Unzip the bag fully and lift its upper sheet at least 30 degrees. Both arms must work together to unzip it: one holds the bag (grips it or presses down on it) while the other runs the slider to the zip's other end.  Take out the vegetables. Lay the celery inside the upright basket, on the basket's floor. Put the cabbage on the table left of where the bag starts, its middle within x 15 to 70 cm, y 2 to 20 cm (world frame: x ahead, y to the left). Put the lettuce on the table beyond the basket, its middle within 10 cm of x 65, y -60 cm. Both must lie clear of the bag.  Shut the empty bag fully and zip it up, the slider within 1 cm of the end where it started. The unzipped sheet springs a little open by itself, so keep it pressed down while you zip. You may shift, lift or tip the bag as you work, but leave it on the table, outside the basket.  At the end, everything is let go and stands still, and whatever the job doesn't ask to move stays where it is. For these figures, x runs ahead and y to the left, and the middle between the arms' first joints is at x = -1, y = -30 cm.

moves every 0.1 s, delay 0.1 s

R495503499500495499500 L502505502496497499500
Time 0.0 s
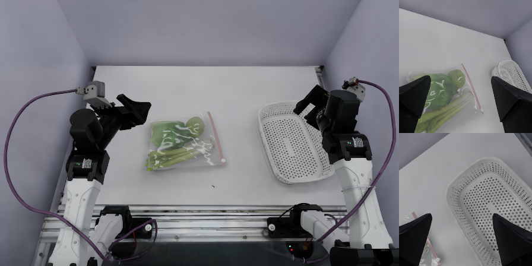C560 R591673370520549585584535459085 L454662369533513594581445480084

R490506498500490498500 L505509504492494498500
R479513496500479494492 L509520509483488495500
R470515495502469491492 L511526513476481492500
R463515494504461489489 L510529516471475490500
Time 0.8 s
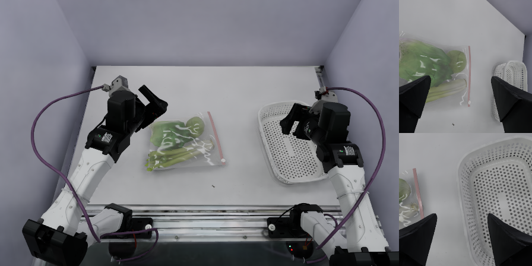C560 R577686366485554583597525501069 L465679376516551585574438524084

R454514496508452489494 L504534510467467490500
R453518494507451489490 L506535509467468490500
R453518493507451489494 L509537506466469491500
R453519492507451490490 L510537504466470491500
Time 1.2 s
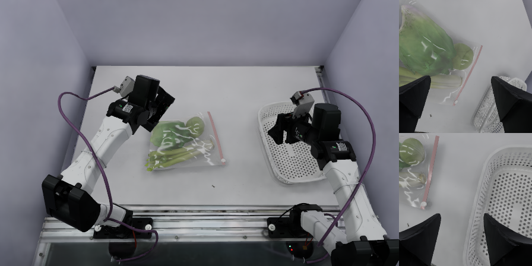C560 R566693364457556571589517541058 L469690381501576565557446562084

R454519490507451490494 L511537502465470492500
R455520489506451490490 L513536500464471491500
R456518488506451491494 L515536498463471490500
R457513489507452492490 L514534495464473490500
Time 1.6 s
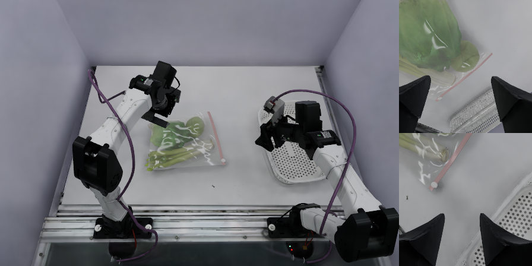C560 R552705361435564541559509580045 L476703388495594533531470590084

R458510489508452493494 L512531492465474491500
R458511488507452493490 L505521489471479493500
R459513487505452494494 L501513488477483495500
R463518487504457495492 L498504484484489497500
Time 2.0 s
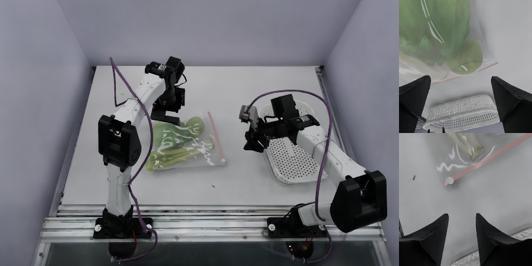C560 R539711359430570512519503598034 L481712390499600507511493599084

R467521486503462496500 L496498485489493499500
R472527486503474499500 L495497487493495500500
R474530490503484501500 L494498490494497500500
R480524495503492503500 L494499491495497501500
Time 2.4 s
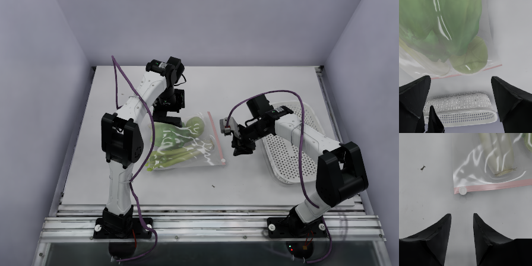C560 R531721356433574491490502599031 L482712389500600503507497600084

R485521497502496503500 L494499491495497501500
R490512501501498503500 L494499492496498501500
R493504501501499503500 L496499495497498501500
R495501500 L497499498
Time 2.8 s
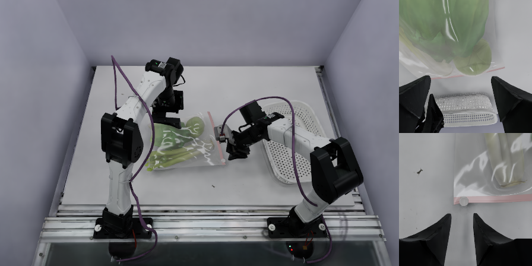C560 R528726356433573491487500599031 L481712387500600499505501600084

R497500498
R497500496
R498500496
R498500495
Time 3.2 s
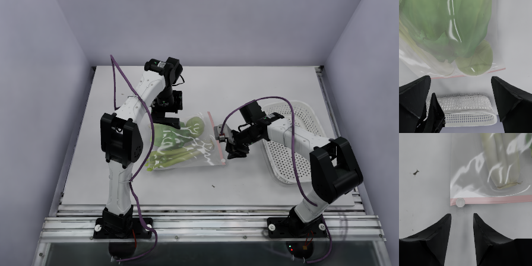C560 R528726356432573492487499599031 L480712386499600498504502600084

R498501496
R498500496
R498500497
R498499498
R499500498
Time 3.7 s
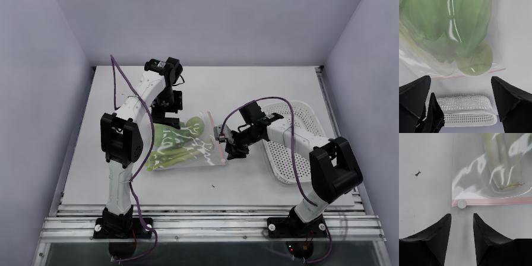C560 R527726356432572491486500599031 L480712386499600498504502600084

hold
hold
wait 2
L500506500
L498512500
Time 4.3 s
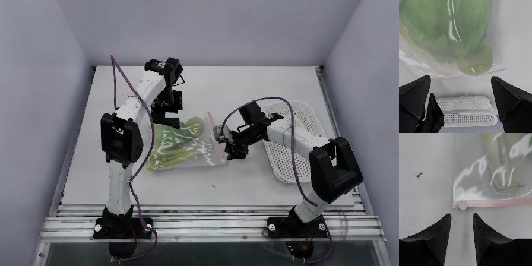C560 R527726355431572490486500599031 L480712386499600498504502600084

R499507500 L496522499
R498515499 L494528497
R496523499 L496527499
R494526501 L499523501504501498500
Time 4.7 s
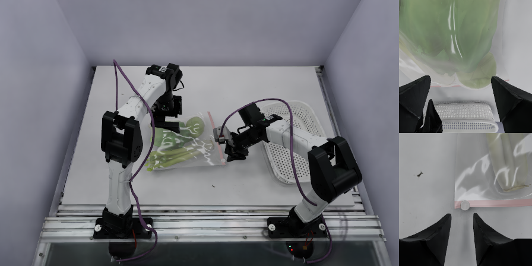C560 R527730354432572489486503599031 L478722385498600494503506600084

R494520505 L501520503505502498500
R495512508504500501500 L500521503505502499500
R496508509505500501500 L498527505504502501500
R497508508504500501500 L498535504503502501500
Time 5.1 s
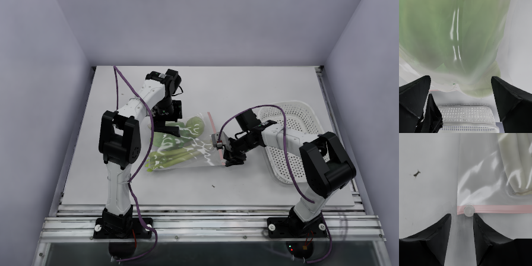C560 R526736353432572488486503599031 L479724384501600495503505600084

R499510506503500500500 L498538504502502502500
R499510505 L498542504502502503500
R499506505 L498542504501502505500
R499505505 L497542505500502506500
